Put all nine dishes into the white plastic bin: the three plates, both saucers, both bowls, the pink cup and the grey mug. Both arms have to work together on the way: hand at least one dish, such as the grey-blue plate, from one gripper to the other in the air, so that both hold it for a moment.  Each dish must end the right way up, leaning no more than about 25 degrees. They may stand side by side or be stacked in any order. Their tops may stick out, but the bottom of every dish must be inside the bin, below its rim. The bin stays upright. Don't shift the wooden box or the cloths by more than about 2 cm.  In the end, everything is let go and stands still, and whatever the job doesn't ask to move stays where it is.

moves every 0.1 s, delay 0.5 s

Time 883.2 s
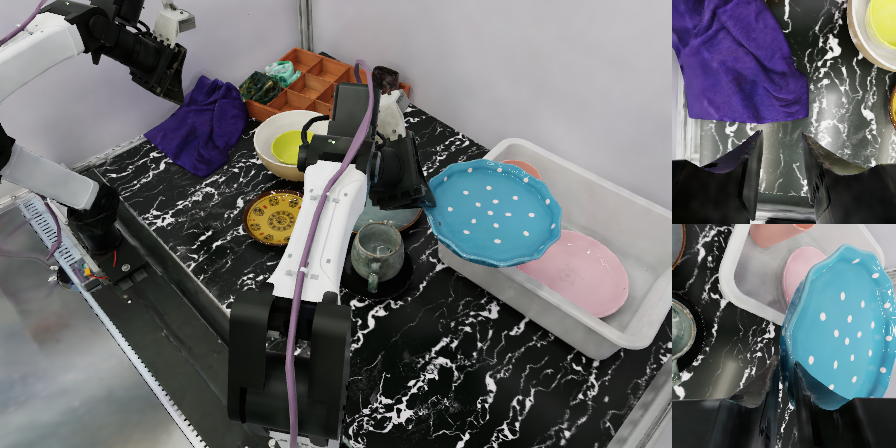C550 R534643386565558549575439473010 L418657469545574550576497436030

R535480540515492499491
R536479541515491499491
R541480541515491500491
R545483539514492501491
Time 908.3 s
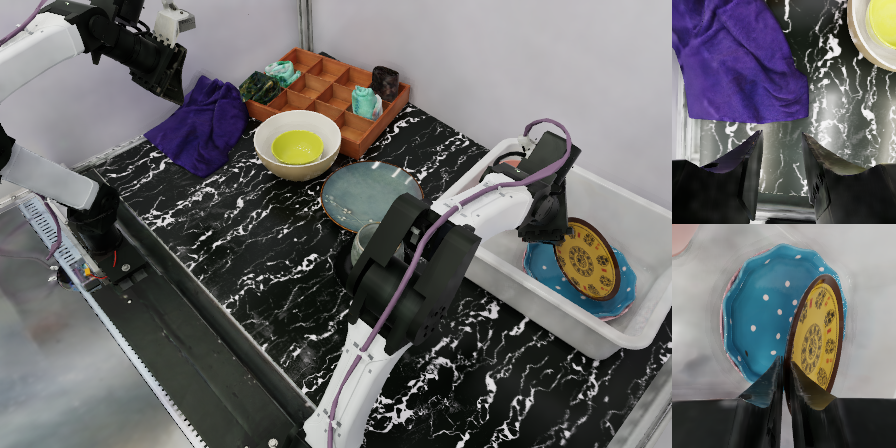C550 R591675392557571542582451471004 L418657469545574550576497436030

R514476520511498495497
R513473521511498494497
R511470521511498494497
R511468521511498493497
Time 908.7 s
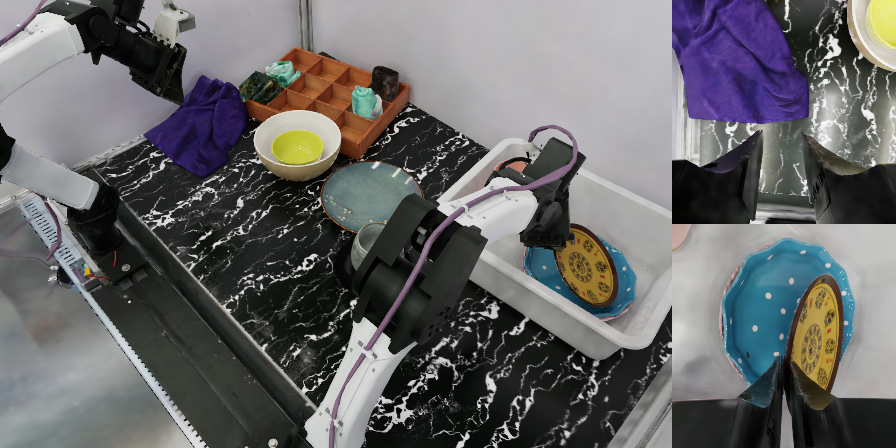C550 R592678392555572542584454471004 L418657469545574550576497436030

R511468521511498493497
R511469521511498494497
R511469521511498494497
R511469521511498494497
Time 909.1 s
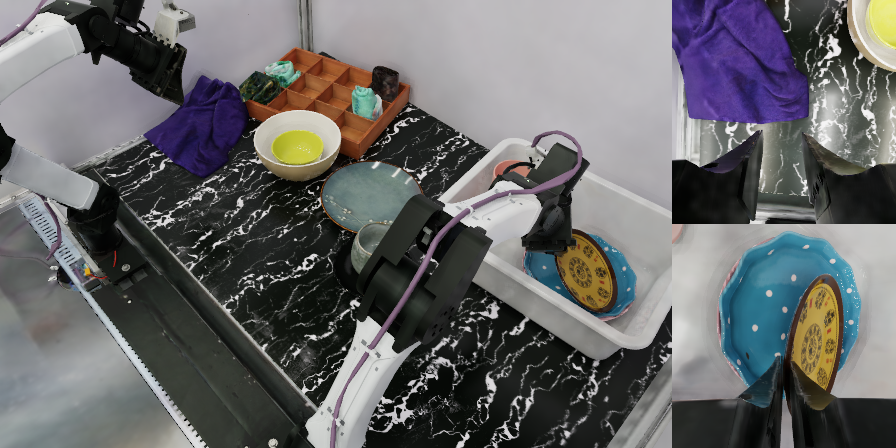C550 R593680391554573542584455471004 L418657469545574550576497436030

R510470521511497494497
R509472520510497494497
R509474518510498494497
R508478515508498495497
R507478514508498495497
R507478514508498495497
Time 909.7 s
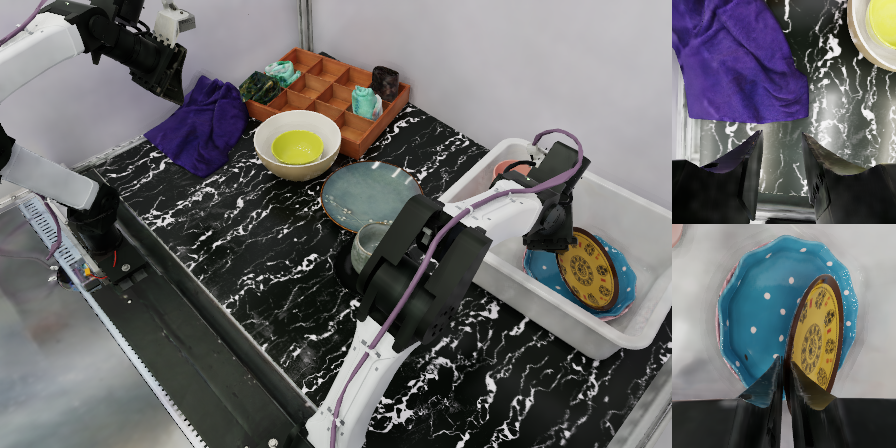C550 R593679392554573542584455470004 L418657469545574550576497436030

R507478514508499495497
R507478514507499495497
R507478514507499495497
R507478513507499495497
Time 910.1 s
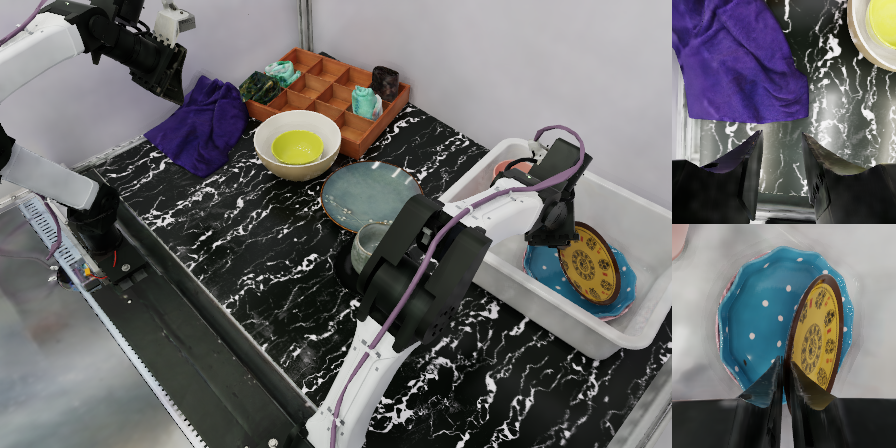C550 R594677393554571544584455470004 L418657469545574550576497436030

R507479513507499495497
R507480513507499495497
R507480513507499495497
R507480513507499495497
R507480513507498495497
R507480513507499495497
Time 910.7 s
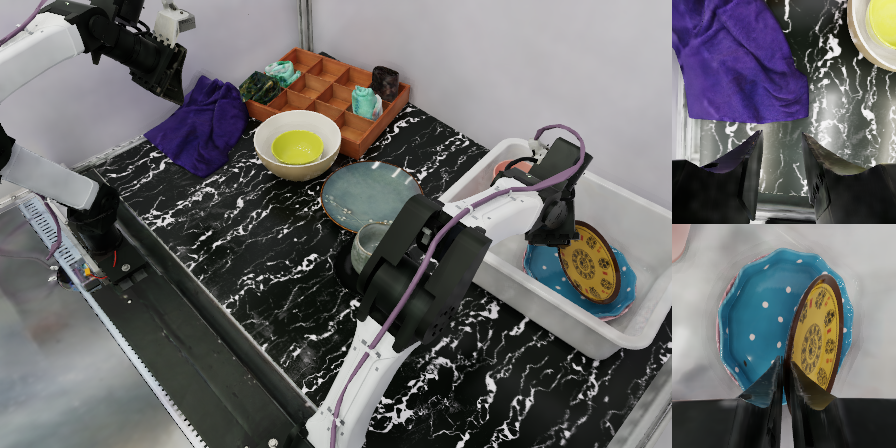C550 R594677393554571545584455469004 L418657469545574550576497436030

R506480512507499495497
R506481511506499496497
R505482511506499496497
R505483510506499496497
R504484510505498496497
R504484510505498496497
R504484510505498496497
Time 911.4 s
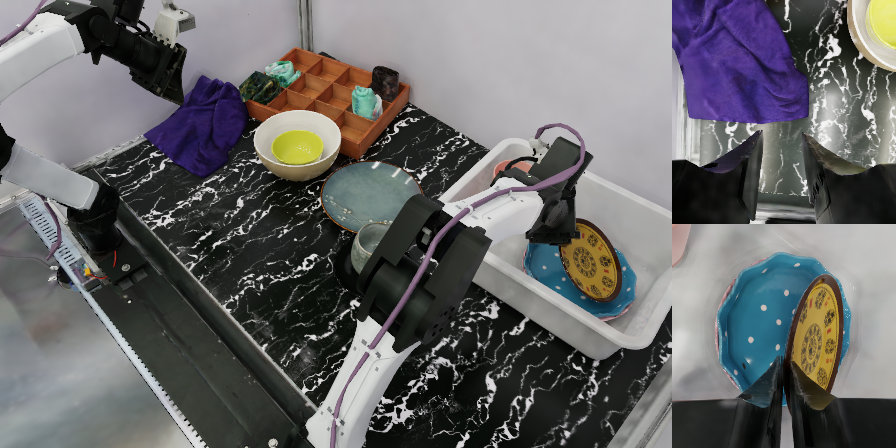C550 R594676394555570546583455469004 L418657469545574550576497436030

R504485510505498497497
R508499511506497497497
R512513512506495497497
R512514511506495497497
R501526511504497498497
R488532511501498500497
R484527513
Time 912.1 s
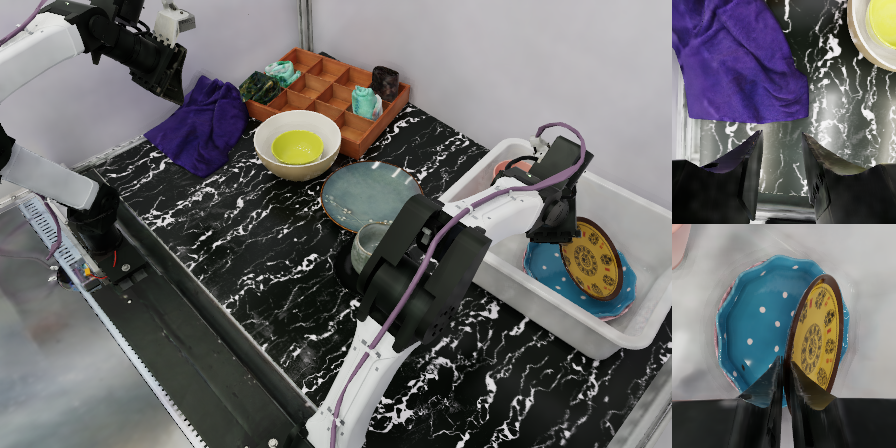C550 R594676394555569546583455469004 L418657469545574550576497436030

R484527513
R479535511500498502497
R477540509500498504497
R475545507499497507497
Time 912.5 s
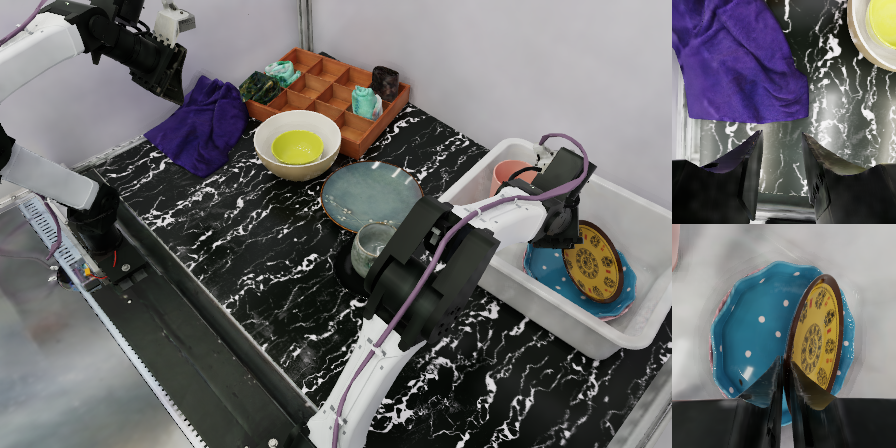C550 R597681395555568549583455468004 L418657469545574550576497436030

R474548505498497510497
R472551504497496512497
R471554503496496513497
R469557501495496514497
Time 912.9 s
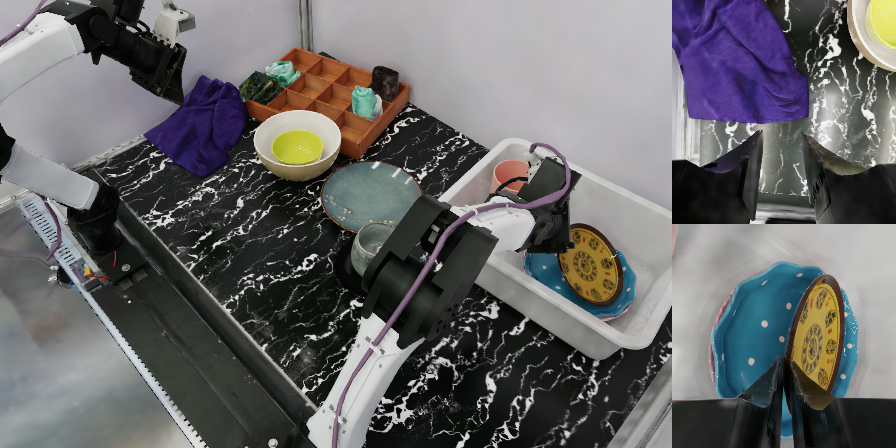C550 R597684397561563548579450466004 L418657469545574550576497436030

R468556500494495515497
R467555498494495516497
R467555498494495517517
R466555498494495517517
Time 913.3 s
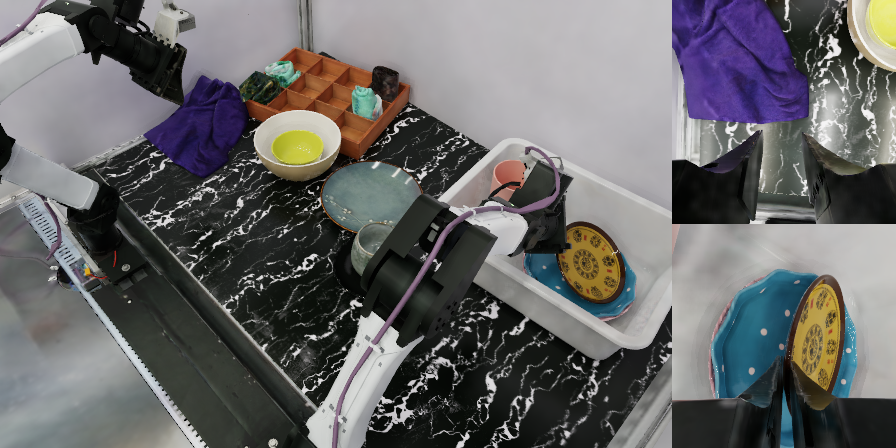C550 R598685398564559549576447463004 L418657469545574550576497436030

R467553497493495516515
R474535498495496512500
R481518500498497508500
R482516500498497507500
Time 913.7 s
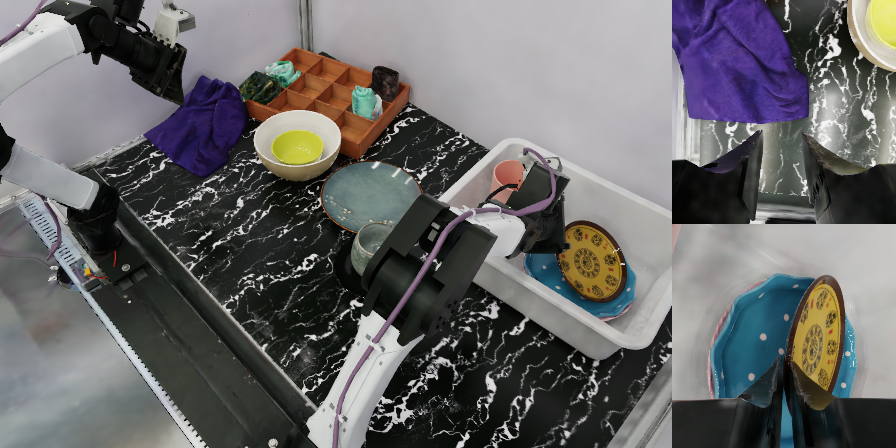C550 R598686399566557549575446462004 L418657469545574550576497436030

R482517500498497507500
R479496503498497506500
R475476505499497505500
R466461511499496505500
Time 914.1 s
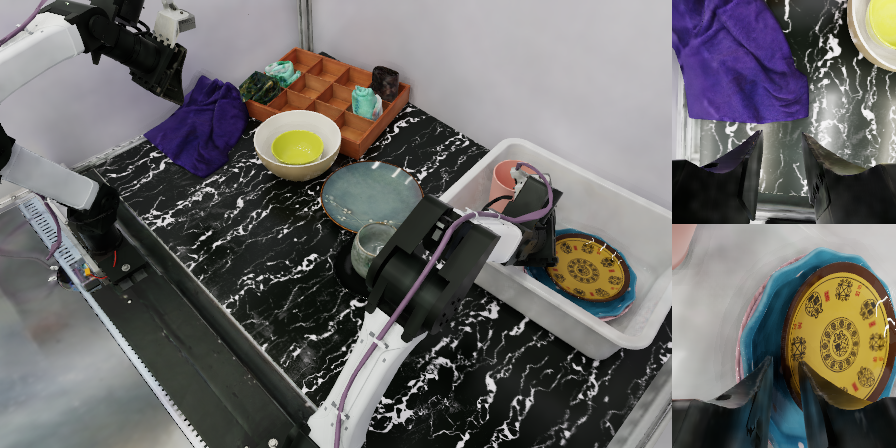C550 R594695398559564548581452466020 L418657469545574550576497436030

R459446518499494503500
R450436526498491500500
R443438528496489498500
R440456519494489498508
R440474510492490499508
R443486501490492499506
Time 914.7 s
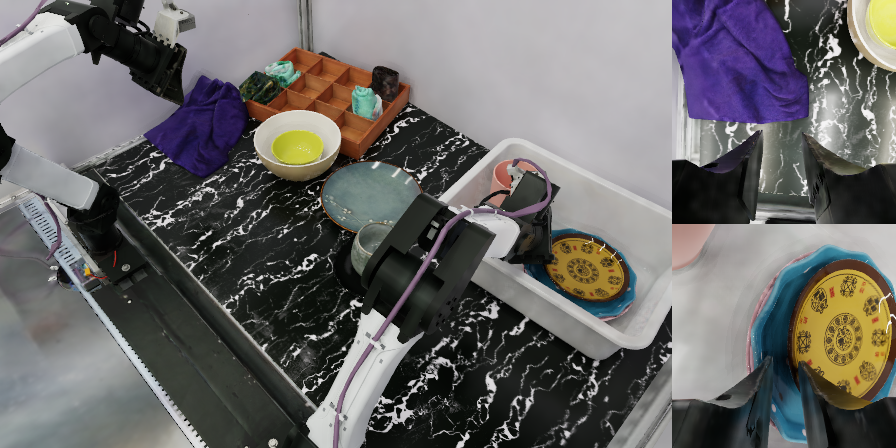C550 R590692399557567548582453468020 L418657469545574550576497436030

R460496495491495500500
R460498494491495499500
R457498495492494498500
R450495496492492497500
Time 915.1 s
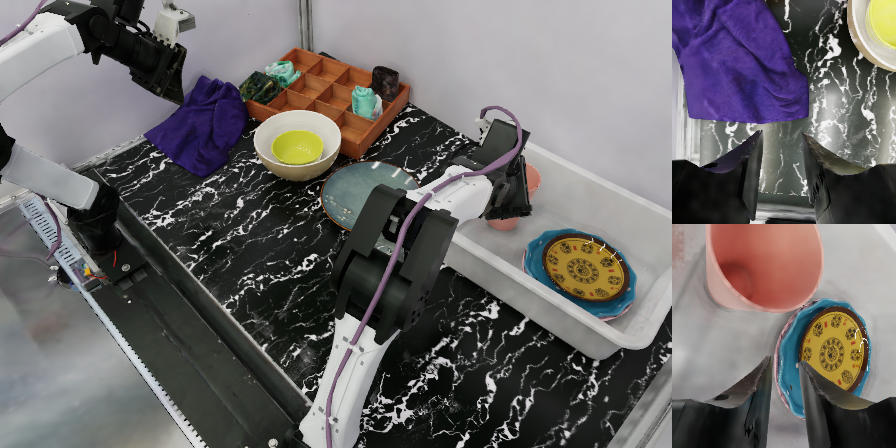C550 R576673409555563555583450476024 L418657469545574550576497436030

R457493497493493497500
R456490501495493496500
R458492501497493495500
R454494502497493494500
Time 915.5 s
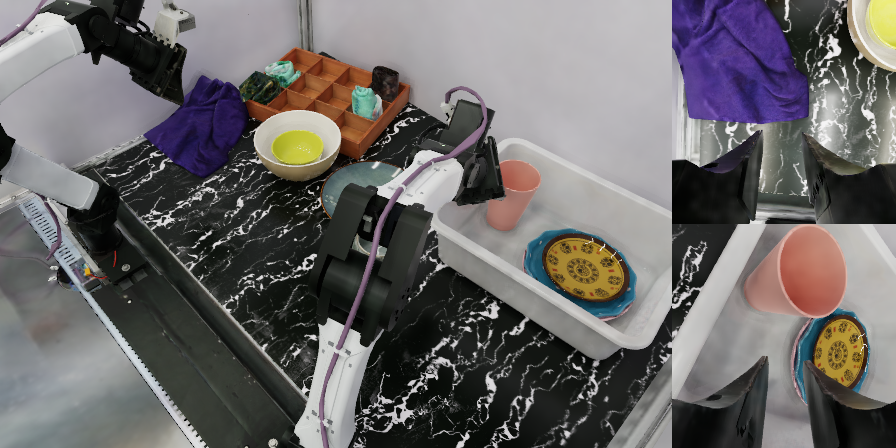C550 R565668412553564556583447482028 L418657469545574550576497436030

R460496501497494495500
R459495503498493494500
R459498502498494493500
R453501500498493492500
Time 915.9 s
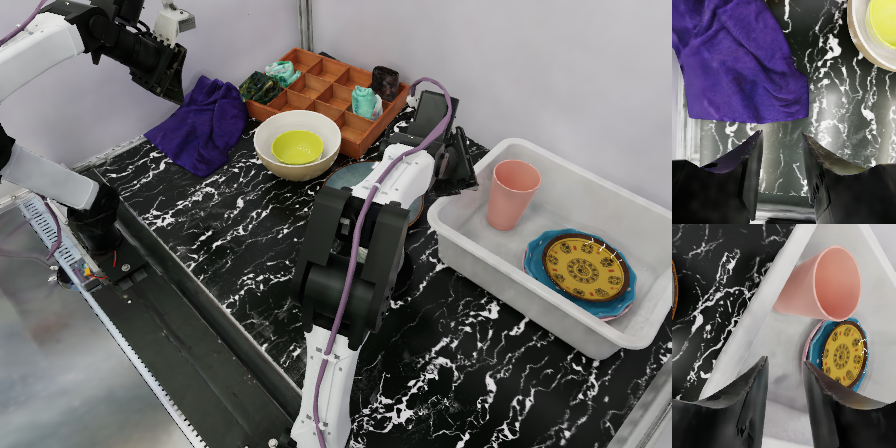C550 R553665415552562558581443488028 L418657469545574550576497436030

R461500499498495494500
R459501500498494493500
R461501500498495493500
R457504499498494492500
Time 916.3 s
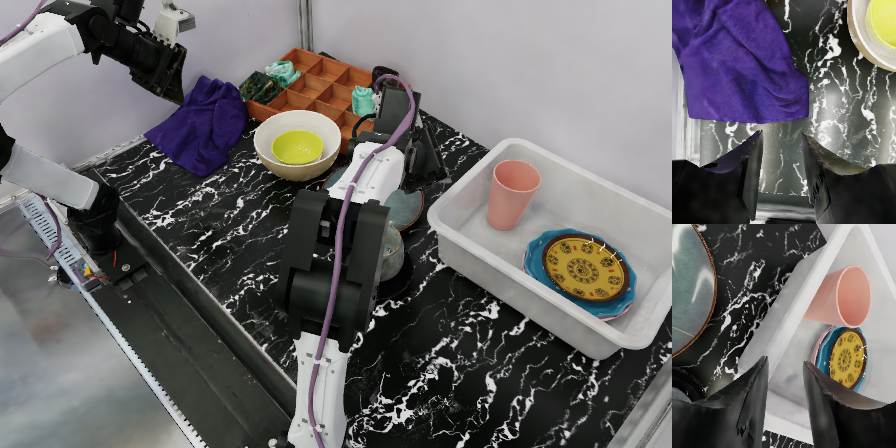C550 R542664417551561560579439494028 L418657469545574550576497436030

R463504498498495493500
R462510499497494493500
R465514498496495492500
R462520499495495491500
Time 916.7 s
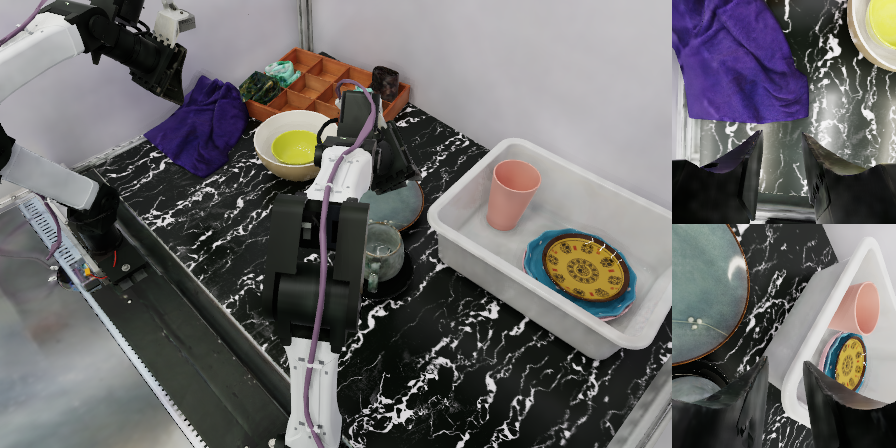C550 R529664419551559563576435499028 L418657469545574550576497436030

R466522498494495492500
R463525500494494493500
R463527499494495492500
R458527499495495491500
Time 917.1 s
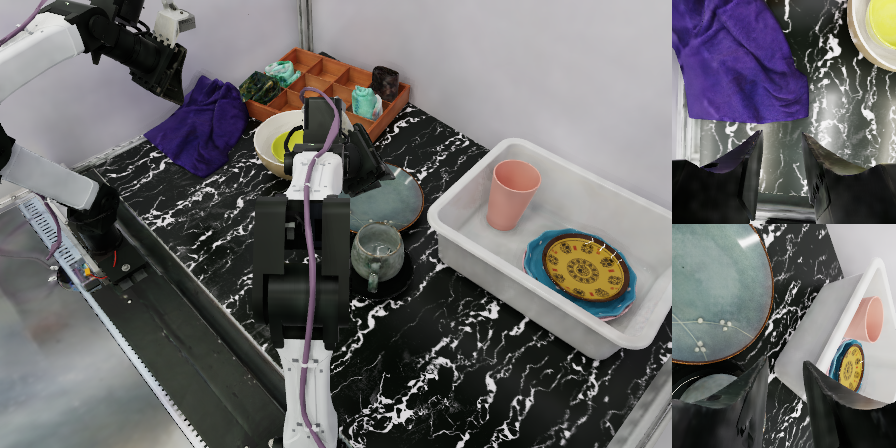C550 R518666420551556566572430504028 L418657469545574550576497436030

R464524498495495492500
R462524500496495492500
R464524501497495491500
R461525504497495490500
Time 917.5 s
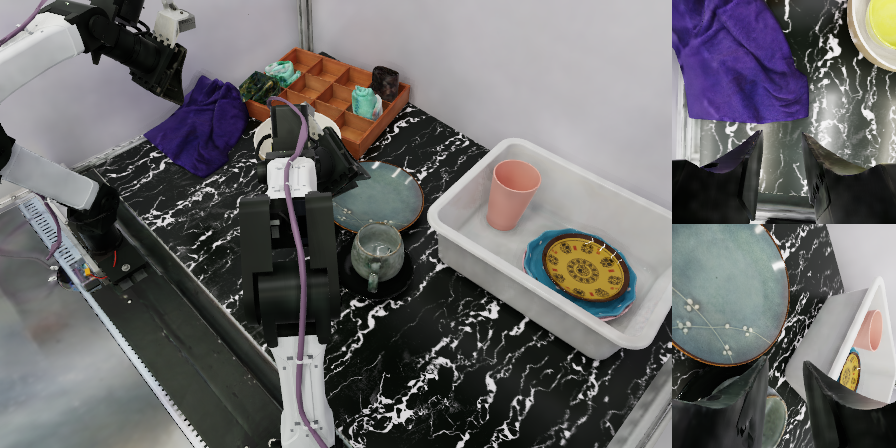C550 R507668422550553568567426509028 L418657469545574550576497436030

R469522502497496492500
R472525503497495492500
R479524505499496492500
R482524507499497492500
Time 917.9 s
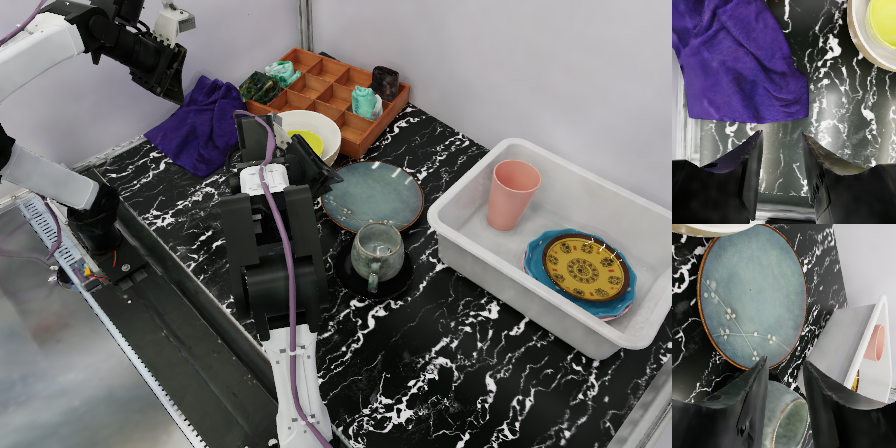C550 R495672424549551571562423513028 L418657469545574550576497436030

R483525505498497492500
R489522503498497494500
R496515503499498496500
R502511503
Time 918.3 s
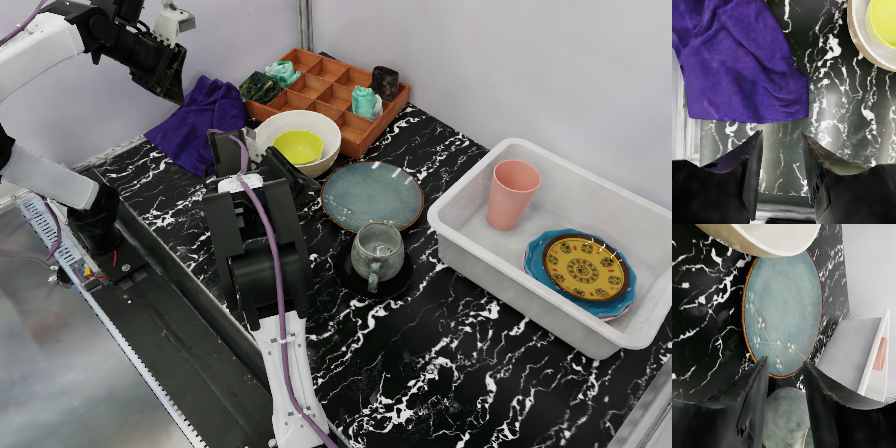C550 R485679426548549573556419517028 L418657469545574550576497436030

R504513502
R506517500497500497500
R508518499496500497500
R508518498496500498500
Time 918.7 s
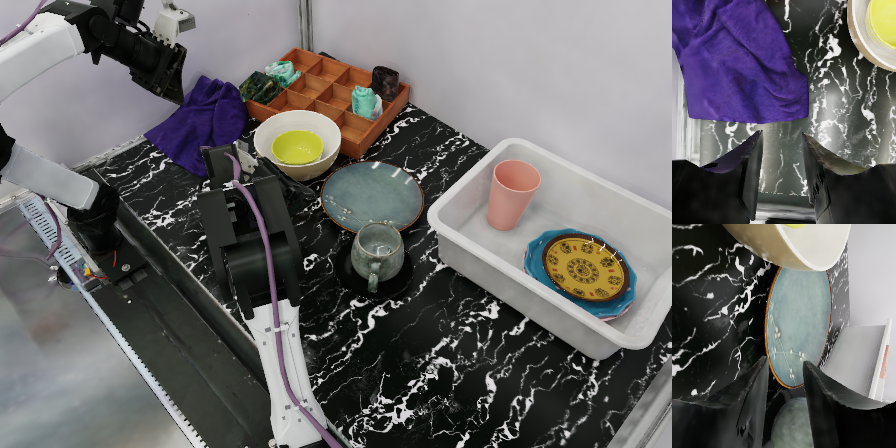C550 R482686428549547573552417519028 L418657469545574550576497436030

R508517499496499498500
R505516498496499498500
R503515497496499498500
R501515495496498499500
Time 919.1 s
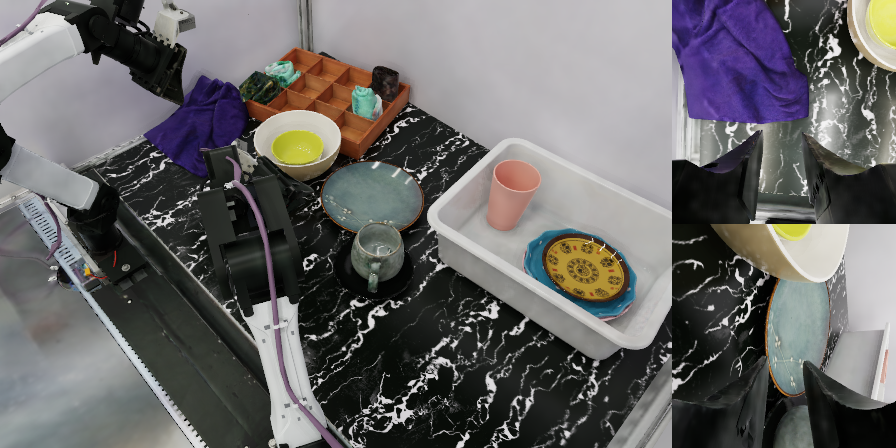C550 R482687430549545575551416517028 L418657469545574550576497436030

R500514495496498499500
R500513495495498499500
R501514494495498499500
R501515493494499499500
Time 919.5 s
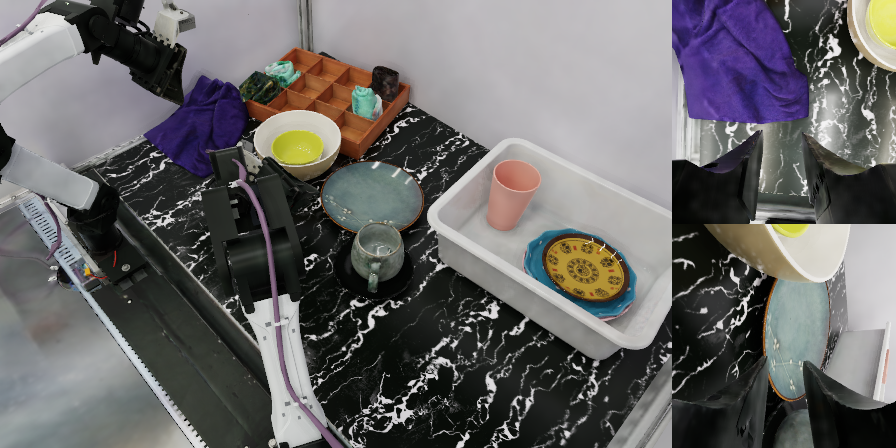C550 R484688431550544575551416516028 L418657469545574550576497436030

R501515493494499499500
R501514493495499498500
R501514493494498498500
R501514493494498498500
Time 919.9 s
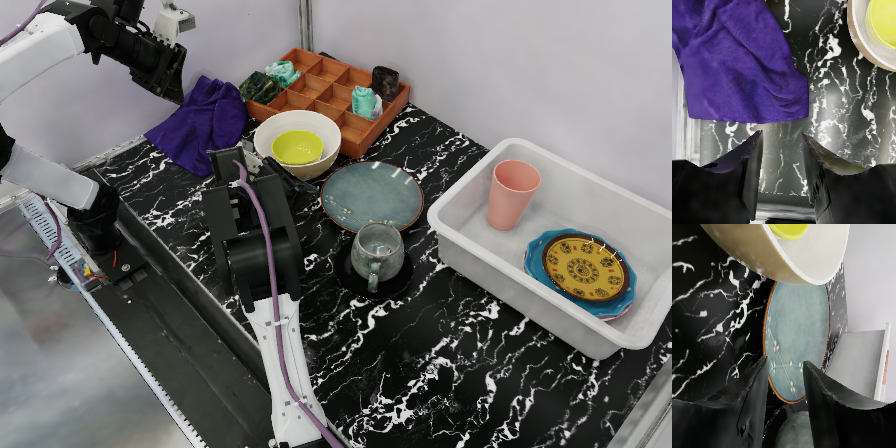C550 R484688431549544575551415516028 L418657469545574550576497436030

R501514493495499499500
R501515493495499499500
R501515493495499499500
R501515493495499499500
R501515493495499499500
R501515493495499499500
R501515493495499499500
R501515493495499499500
R501514493495499499500
R501512494495499499500
R500508497497499499500
R500504498
R500503498
R500503498
R500503498
R503512498497499499500
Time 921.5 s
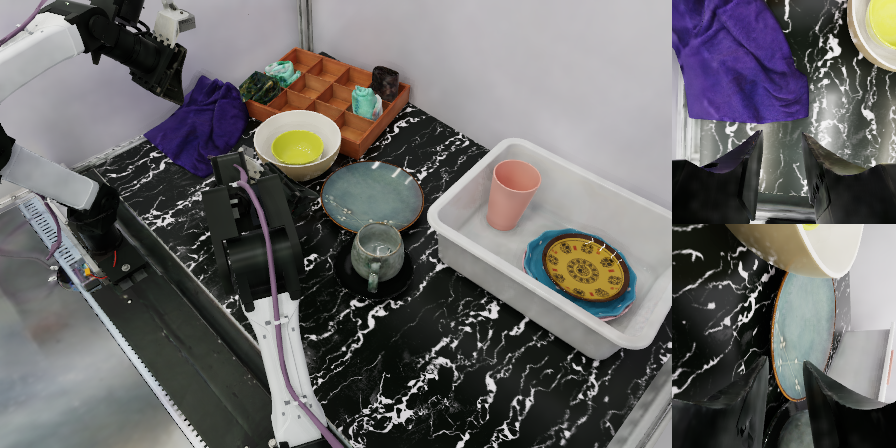C550 R484691430549545574550415518028 L418657469545574550576497436030

R507521499497499499500
R510525501497499499500
R513524503
R513516505
R511509507
R510505508
R510505509502498500500
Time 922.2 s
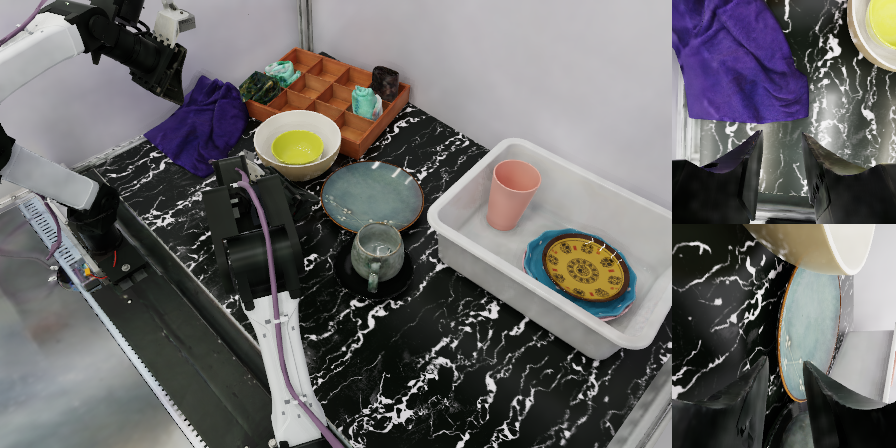C550 R485694429549547573549416521028 L418657469545574550576497436030

R511505508
R512507507
R508507504
R504507502
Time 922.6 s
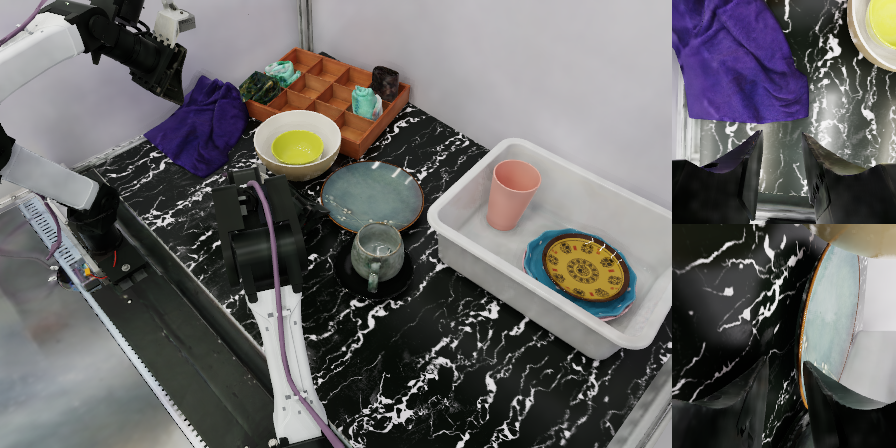C550 R490701429550548572549416523028 L418657469545574550576497436030

R500507500498499501473
R499507499498499501473
R500506499498499501482
R499506498
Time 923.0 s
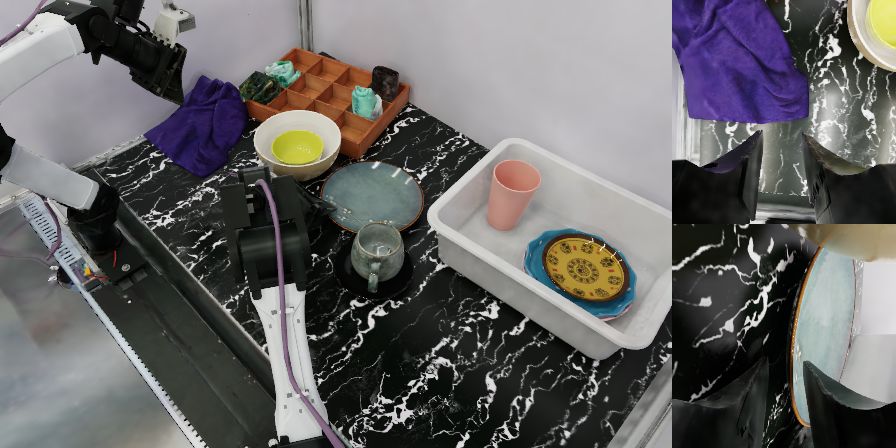C550 R493701432550546573548415521028 L418657469545574550576497436030

R499506498498500501495
R499506498498500501495
R501483503503502500495
R502461509509504499495
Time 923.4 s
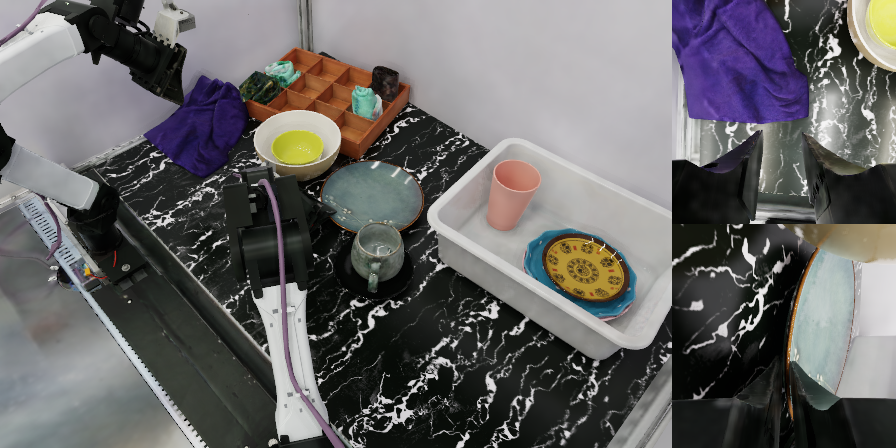C550 R494702432550546574548415520006 L418657469545574550576497436030

R509448510509508499495
R515436510509512498495
R523426515507517497495
R523428513508516497496
R529423515507519494496
R525434509508516493496
R525422511506516491495
R527414514506517490495
